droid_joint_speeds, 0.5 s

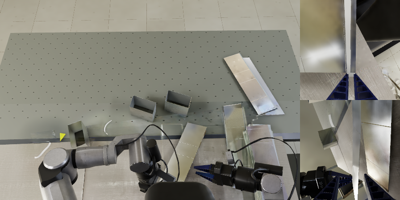R joints 9 -34 -13 -112 -101 78 -63, 276 -160 106, 34 84 -42, -35 -30 -89, 41. L joints -69 44 -65 -114 88 80 123, 214 21 75, -31 -24 -92, -87 46 17, 10. Camera 62 36 1174, 46 0 -89, -1 -100 0

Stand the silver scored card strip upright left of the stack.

[0.00, 0.00, 0.00, 0.00, 0.00, 0.00, 0.00, 0.61, 0.05, 0.05, 0.06, 0.05, 0.11, -0.02, 0.12, 1.00]
